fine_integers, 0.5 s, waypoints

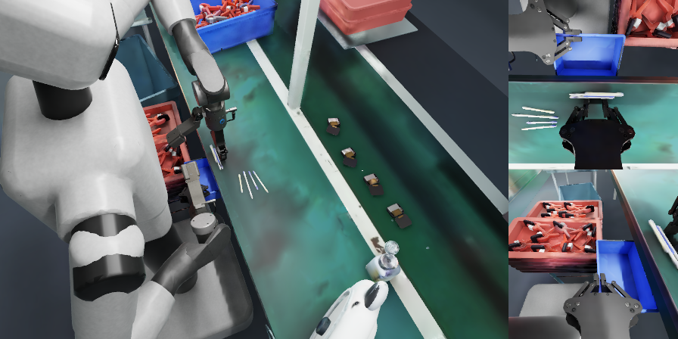R 136 119 -54, 2 87 -50, 100 -2 0, 3. L 248 154 12, 1 1 -100, 2 100 1, 27. Camera 128 -433 817, 20 51 -83, 93 -37 0
13581,11897,-5358,-16030,-15685,-9259,288,24825,15373,1241,276,31338,99,2664

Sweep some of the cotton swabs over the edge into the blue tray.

13820,13593,-5300,-15965,-15698,-9266,0,24601,15456,1361,209,31405,118,2881
